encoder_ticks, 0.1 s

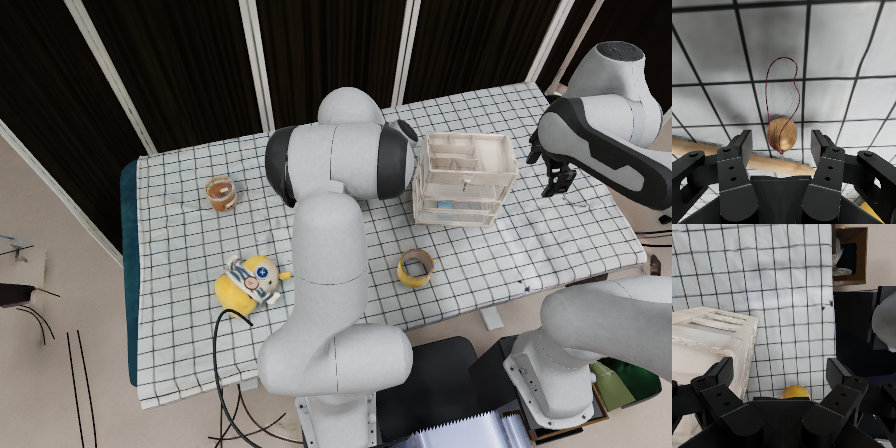R joints -1 -41 -1 -154 0 112 45, 324 -259 304, -2 1 -100, -100 3 2, 85. L joints -5 30 -14 -122 49 127 -13, 502 164 25, -1 53 -85, -100 -1 1, 52. Camera -188 284 1106, 50 -9 -86, -17 -99 0
2040,1583,2035,294,2047,3326,2562,85,1988,2391,1884,661,2605,3489,1899,52

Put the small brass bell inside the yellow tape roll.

2040,1583,2035,294,2047,3326,2562,85,1987,2391,1884,662,2605,3489,1899,48
